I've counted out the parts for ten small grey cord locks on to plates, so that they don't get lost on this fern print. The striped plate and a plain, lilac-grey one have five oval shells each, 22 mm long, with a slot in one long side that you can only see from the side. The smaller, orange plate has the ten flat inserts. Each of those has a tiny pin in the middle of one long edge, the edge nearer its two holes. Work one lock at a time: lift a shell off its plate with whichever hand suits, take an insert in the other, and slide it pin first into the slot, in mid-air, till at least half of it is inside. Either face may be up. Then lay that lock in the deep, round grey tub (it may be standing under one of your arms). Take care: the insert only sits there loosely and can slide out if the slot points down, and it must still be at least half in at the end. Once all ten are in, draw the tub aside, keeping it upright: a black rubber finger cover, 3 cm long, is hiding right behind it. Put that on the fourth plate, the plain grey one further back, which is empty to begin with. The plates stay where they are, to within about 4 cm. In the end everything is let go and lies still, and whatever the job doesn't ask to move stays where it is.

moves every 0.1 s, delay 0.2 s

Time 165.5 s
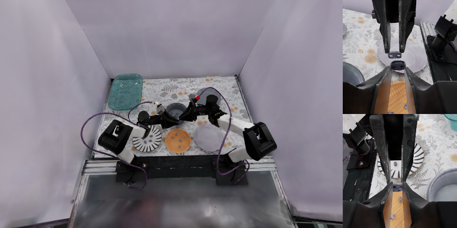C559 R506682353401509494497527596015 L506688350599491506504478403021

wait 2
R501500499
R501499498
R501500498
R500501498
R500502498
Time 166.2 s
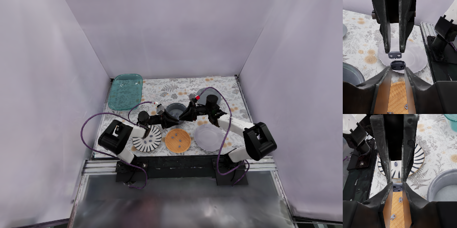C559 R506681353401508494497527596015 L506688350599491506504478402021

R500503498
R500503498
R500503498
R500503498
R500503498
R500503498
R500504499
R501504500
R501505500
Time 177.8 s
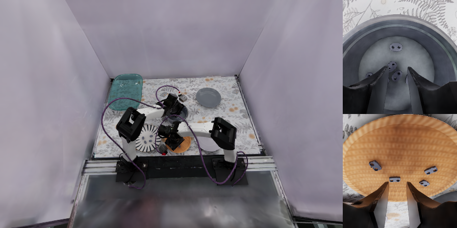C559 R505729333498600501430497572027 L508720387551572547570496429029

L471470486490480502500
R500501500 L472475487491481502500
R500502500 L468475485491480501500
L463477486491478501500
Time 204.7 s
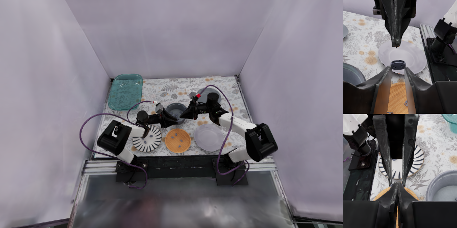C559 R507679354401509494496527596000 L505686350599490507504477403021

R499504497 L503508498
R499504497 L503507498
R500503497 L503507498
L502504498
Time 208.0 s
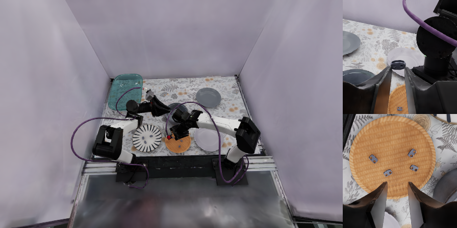C559 R504713335458590487451490587031 L494668360599489506503478402021

R504517500515489478500 L500502500
R504514501514490479500
R503509504511492483500
R504506505507495488500
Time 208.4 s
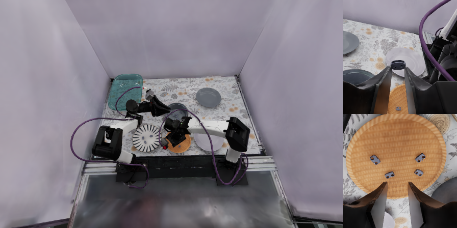C559 R504721332478597497440489579031 L494668359599489505503477403021

R504504505504497491500
R503503504501498493500
R501504502500498494500
R501504500499497494500
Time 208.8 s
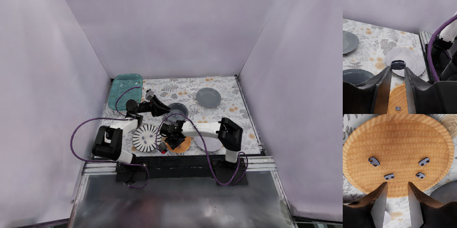C559 R504724332489599503436490576031 L494668359599490505503477403021

R501505499499497495500
R500503499499498495500
R500500500499498496500
R500498500499498497500
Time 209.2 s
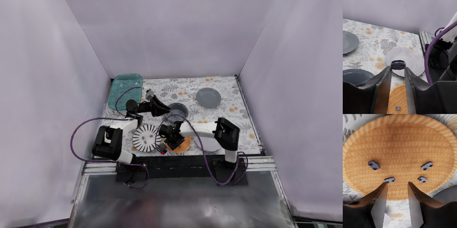C559 R505727332492600503435493576031 L494668359599490505503477403021

R500496501499498498500
R500495501499498498500
R500496501499498498500
R500496501
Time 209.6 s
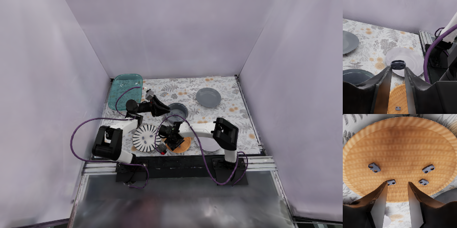C559 R504728332493600502435494575031 L494668359599489505503477403021

R502499500
R503500500
R503501500
hold
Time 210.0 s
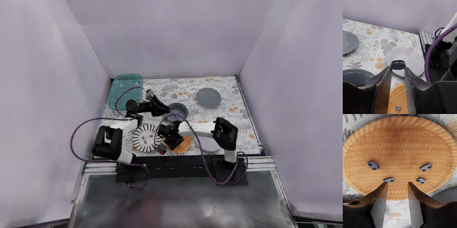C559 R504727332494600502433495574031 L494668359599489505503477403021

hold
hold
R502500500501494500496
R505500500501488500500
R505500499501488500500
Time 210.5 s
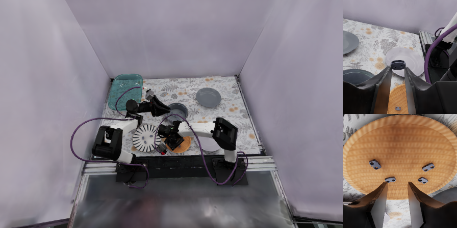C559 R505727332495600502433496574031 L494668359599489505503477403021

R509500499501485501500
R511499498502483501500
R510497498502486502500
R504495499502490503500
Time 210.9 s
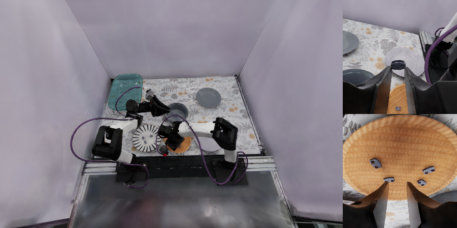C559 R505728332496600501426497567028 L494668359599489505503477403021

R500495500502495504500
R501497500501497503500
R502497499501499503500
R503497499
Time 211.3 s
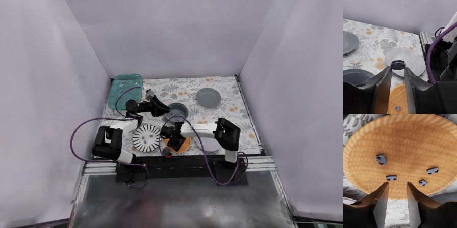C559 R507728332497600501419496558028 L494668359599489505503477403021

R502497499
R500497500
hold
hold
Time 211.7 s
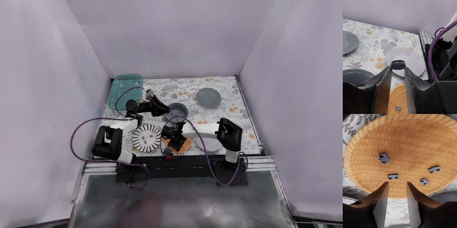C559 R508727332495600502418494557028 L494668359599489505503477403021

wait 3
R502505499499499498500
R503509498499498496500
R504511498499497495500
R505513498498498495500
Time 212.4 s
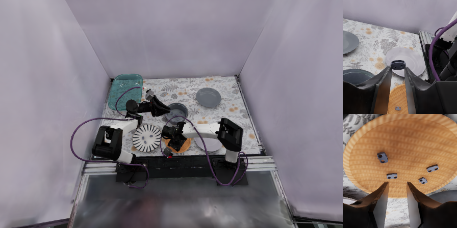C559 R507727332494600502418494557028 L494668359599489505503477403021

R505514498498498494500
R506516498498499494500
R506516497498499494500
R505514497498499494500
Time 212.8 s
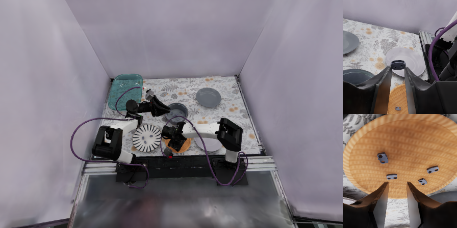C559 R507728332495600502417494556028 L494668359599489505503477403021

R505514498498499495500
R505514498498499495500
R504513498498499495500
R504513498498500495500
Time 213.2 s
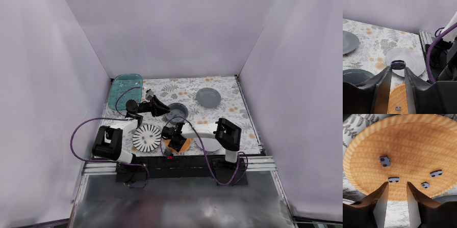C559 R508729332497600501417496555028 L494668359599489505503477403021

R504514497498500495500
R504512498498500495500
R503510498499500496500
R503509498499500496500
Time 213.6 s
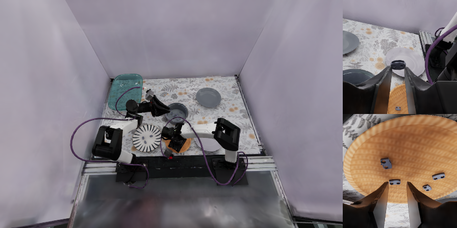C559 R509730332498600501417498555028 L494668359599489505503477403021

R503509498499500496500
R503509498499500496500
R502507498499500497500
R501504499
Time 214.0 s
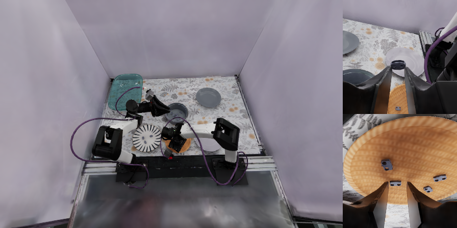C559 R509731332499600501417499555028 L494668359599489505503477403021

R501503499
R501503499
R500499499500500500500
R498495499500500501500
R498495499
R497494498500499502500
R496496498
R497498498500499501500
R497499498
